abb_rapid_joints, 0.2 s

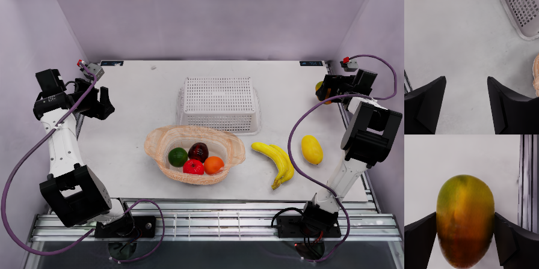R joints -25 114 76 4 -28 -9, 509 -455 97, 85 12 -51, 7 -99 -12, 70. L joints 26 78 74 -46 39 35, 340 369 239, 73 -34 -59, -42 -91 1, 59. Camera -204 30 933, 52 2 -85, 0 -100 -2
T_ROB_R: MoveAbsJ [-24.7,114.5,75.8,3.9,-28.1,-9.3], vmax, fine, tool0;
T_ROB_R: g_MoveTo 69.8;
T_ROB_L: MoveAbsJ [25.7,77.5,74.4,-45.6,38.6,34.8], vmax, fine, tool0;
T_ROB_L: g_MoveTo 58.9;

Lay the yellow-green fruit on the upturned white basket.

T_ROB_R: MoveAbsJ [-18.7,109.5,81.0,-9.5,-23.7,-6.6], vmax, fine, tool0;
T_ROB_R: g_MoveTo 42.7;
T_ROB_L: g_MoveTo 59.0;
